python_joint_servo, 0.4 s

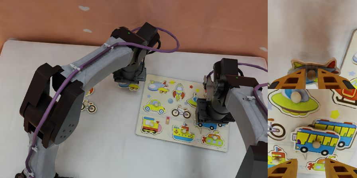R joints -2 89 52 -54 1 -4, 243 -240 58, -1 -1 -100, 3 -100 1, 31. L joints -33 122 96 -62 -5 -34, 355 20 58, 7 6 -100, 4 -100 -6, 11. Camera 24 -26 813, 37 3 -93, 8 -100 0
right.servo_j([-0.035, 1.551, 0.914, -0.949, 0.011, -0.065])
right.gripper.move(0.031)
left.servo_j([-0.572, 2.132, 1.668, -1.081, -0.088, -0.602])
left.gripper.move(0.011)

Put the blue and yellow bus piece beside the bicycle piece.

right.servo_j([-0.053, 1.578, 0.905, -0.913, -0.007, -0.076])
left.gripper.move(0.000)
